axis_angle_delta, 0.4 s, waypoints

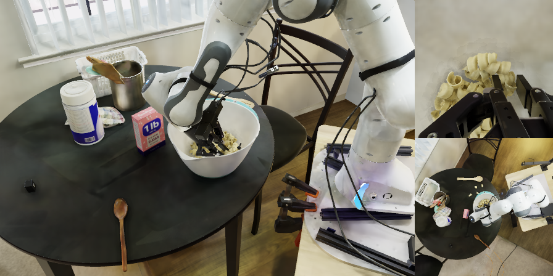R 417 -27 58, -58 -23 -78, 10 93 -35, 23. Camera 185 801 839, 25 -72 -64, -95 -32 0

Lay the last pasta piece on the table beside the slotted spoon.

position: 0.4 0.4 2.8; rotation: 0.14 0.98 0.16 0.7
